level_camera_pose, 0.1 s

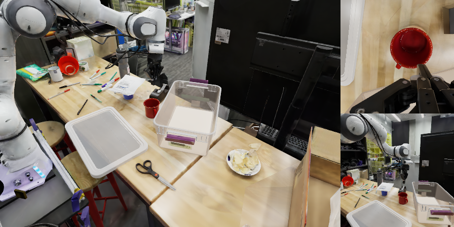R -90 503 904, -10 99 -14, 61 17 78, 0. Camera 699, 0 62 79, 100 0 0
R478626476490599486561517578000

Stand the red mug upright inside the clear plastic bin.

R478630477490599487561516578040
